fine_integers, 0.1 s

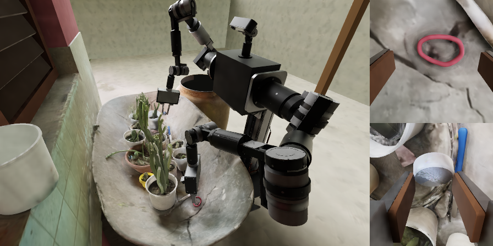R 394 -234 148, 21 -2 -98, -96 16 -21, 28. L 426 380 89, -3 14 -99, -50 -86 -10, 62. Camera 630 815 791, -28 -78 -56, -94 34 0
39369,-23364,14819,-19316,22764,-2351,2798,42559,37969,8881,-29106,7856,1040,6186

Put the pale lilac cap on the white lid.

43069,-19077,12545,-19930,21452,-2868,2459,42561,37979,8882,-29092,7849,1040,6274
